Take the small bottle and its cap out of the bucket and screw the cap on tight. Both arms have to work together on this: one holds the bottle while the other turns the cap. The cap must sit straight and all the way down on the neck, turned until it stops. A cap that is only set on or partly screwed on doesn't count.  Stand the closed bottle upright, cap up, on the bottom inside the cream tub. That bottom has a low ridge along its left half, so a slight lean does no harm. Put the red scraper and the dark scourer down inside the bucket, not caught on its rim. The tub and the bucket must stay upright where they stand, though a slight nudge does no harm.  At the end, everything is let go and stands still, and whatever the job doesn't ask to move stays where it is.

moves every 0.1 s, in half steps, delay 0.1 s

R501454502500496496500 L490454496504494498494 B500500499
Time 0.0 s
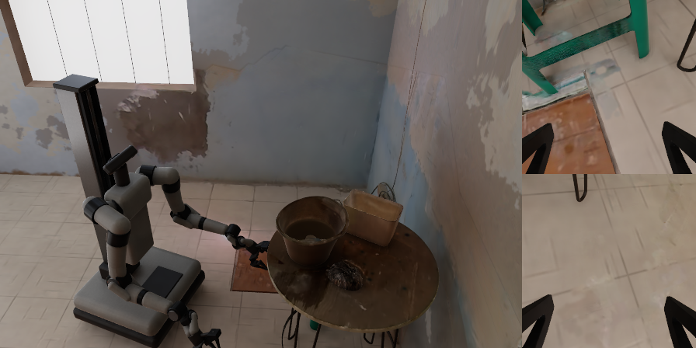C534 R454908516561568459464478409089e352852572 L514903646573565481461517410089e400852682

R497414503503494492500 L479406491506488498494
R500390506504492490500 L476382484506486493488
R495396504502494490500 L473386481506486493492e481512460
R493404509503492492495 L466396482506486498489e485512448
R493406509506492493495 L466396482504486498494
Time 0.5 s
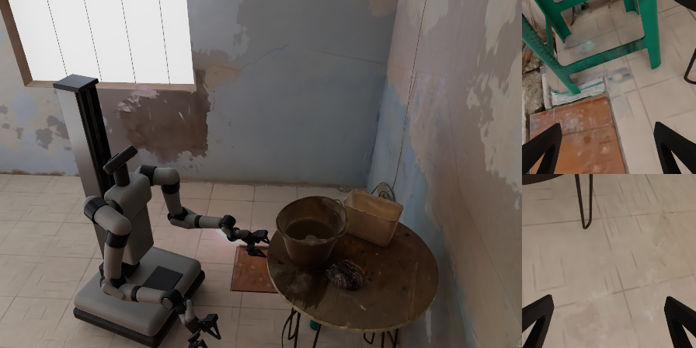C534 R455884517568563463467481408088e346852569 L509879645577563495473525407074e398854679

R495398504505492491495 L476386484503486497491
R498394505504492490500 L483380490505488496495
R501392508502492490500 L490370487504492494493
R501390508502492490500 L490372487502494495500e539474453
R501390508504490490500 L494372492502494495500e536456467
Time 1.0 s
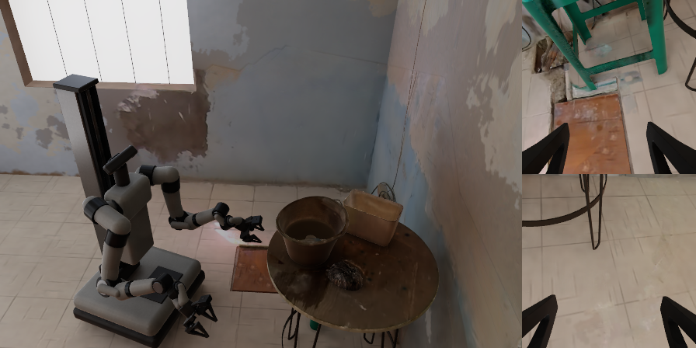C534 R454858519575558469472486405083e345849565 L502853643578563506483531406062e401851669

R500388504504490490500 L496378486495496489500
R500430504502494495500 L497414497499498498500
R502420504501496493494 L501414502500498496500
R500446504503496497494 L498434501502500506500
R499428507504494494500 L502416499500500496500
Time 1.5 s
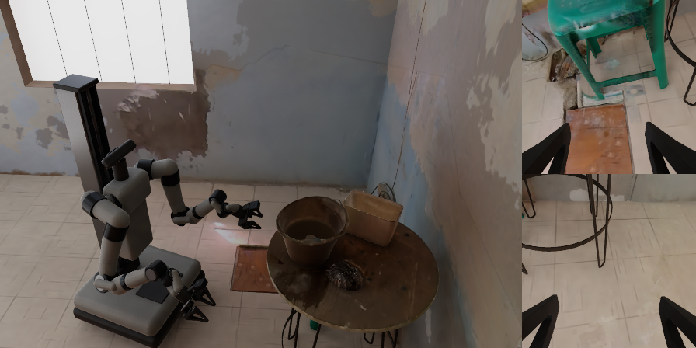C534 R454837519581552473476488404079e345839562 L502831641581559508487530406061e405841665

R498450505503496497500 L498434501500500500500
R498470501e480440500 L496458502501500508500
R497448503503496497500e482436494 L498434501500502500500
R494458502 L496442502502500506500
R498424501502496495500 L500422500499500498500
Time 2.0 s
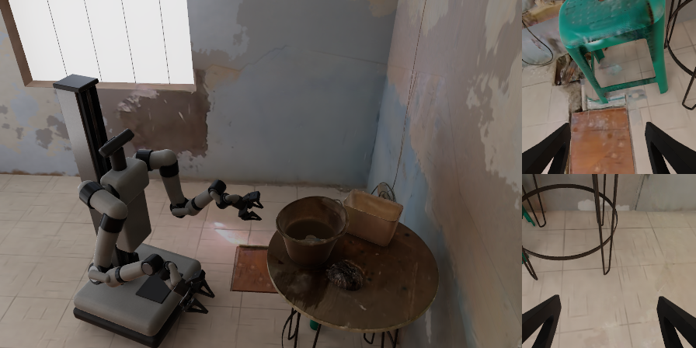C534 R454826521584550477479490403077e341827562 L502819641581558508487530406061e406828665

R497444503 L498436501500500500500
R498470501 L496464502501500508500
R497450503503496497500 L498436501500500500500
R495458504 L497444503502500504500
R498424501502496495500 L500422500499500498500
